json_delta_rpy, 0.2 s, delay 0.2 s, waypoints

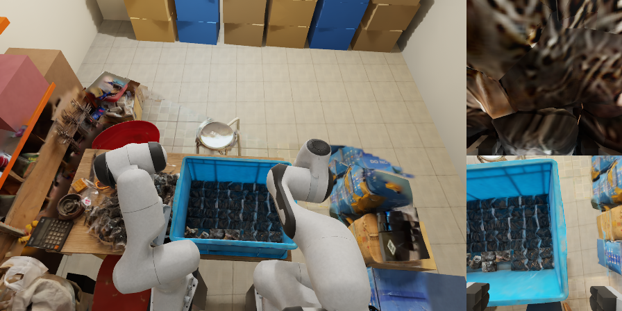R 323 -217 479, 0 2 -100, -5 -100 -2, 78. L 247 314 34, 2 -57 -82, 100 0 3, 56. Camera -123 -11 1382, 53 3 -85, 11 -99 3

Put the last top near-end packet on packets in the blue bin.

{"left": {"position": {"x": 0.7, "y": -0.4, "z": 1.7}, "rotation": {"roll": -0.1, "pitch": -0.1, "yaw": 1.0}}}
